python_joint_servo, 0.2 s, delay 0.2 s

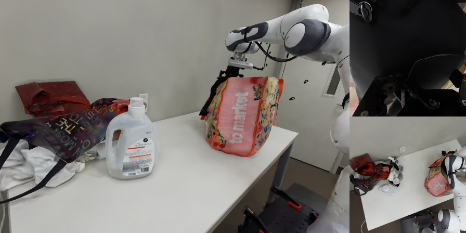R joints -34 37 8 -61 -2 106 13, 682 -353 294, 14 1 -99, 65 75 10, 77. Camera 35 579 440, 74 -60 -32, -61 -79 7
arm.servo_j([-0.587, 0.642, 0.144, -1.072, -0.031, 1.845, 0.232])
arm.gripper.move(0.077)

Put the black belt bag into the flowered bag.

arm.servo_j([-0.581, 0.662, 0.140, -1.039, -0.026, 1.836, 0.215])
arm.gripper.move(0.040)
